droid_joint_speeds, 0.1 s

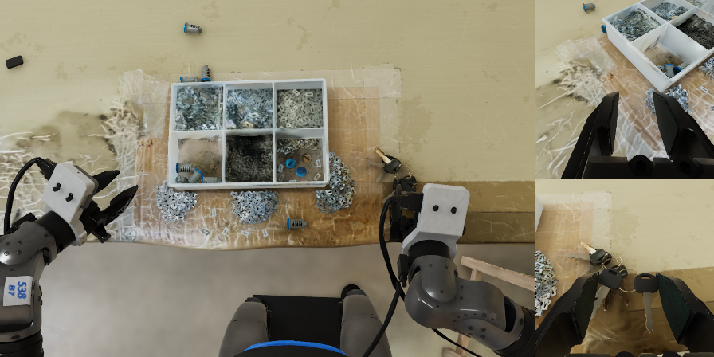R joints -22 -60 11 -53 106 29 -82, 267 -165 48, 82 -9 -56, -11 -99 0, 53. L joints 10 80 41 -14 -57 46 -43, 276 253 70, 66 -49 -57, -59 -81 0, 32. Camera 147 6 695, 21 6 -98, 2 -100 -6

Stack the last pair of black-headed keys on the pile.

[0.04, 0.00, -0.01, 0.00, -0.04, -0.01, 0.05, 0.47, 0.00, 0.00, 0.00, 0.00, 0.00, 0.00, 0.00, 0.60]
